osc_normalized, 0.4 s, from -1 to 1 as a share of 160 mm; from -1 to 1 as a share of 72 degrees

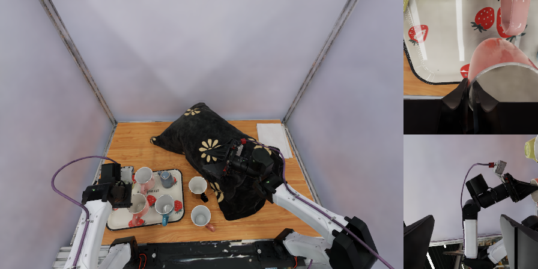R 268 -5 316, 46 89 -2, -18 7 -98, 80. L 178 329 122, 32 3 -95, 1 -100 -3, 6. Camera -66 33 891, 62 -3 -79, -4 -100 1

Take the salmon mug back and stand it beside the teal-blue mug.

[0.000, 0.000, 0.000, 0.000, 0.000, 0.000, -0.89, 0.000, -0.005, 0.003, 0.001, -0.004, 0.000, 1.00]
